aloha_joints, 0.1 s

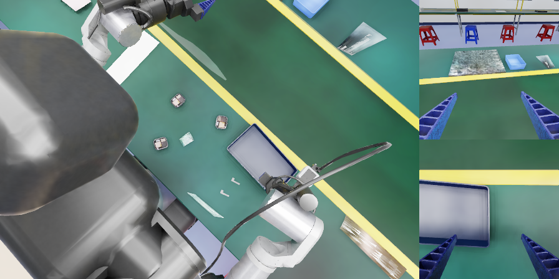R joints 4 -34 -10 -126 -36 94 -80, 292 -355 69, 34 1 -94, 2 -100 -1, 103. L joints -8 8 7 -114 19 41 98, 534 227 205, 96 -13 -26, -13 -99 4, 103. Camera 140 -190 944, 12 12 -99, 70 -71 0
[-0.145, 0.133, 0.117, -1.991, 0.331, 0.716, 1.710, 1.00, 0.074, -0.600, -0.180, -2.198, -0.630, 1.634, -1.403, 1.00]

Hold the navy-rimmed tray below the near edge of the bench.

[-0.145, 0.133, 0.117, -1.991, 0.331, 0.716, 1.710, 1.00, 0.079, -0.601, -0.177, -2.203, -0.625, 1.630, -1.401, 1.00]
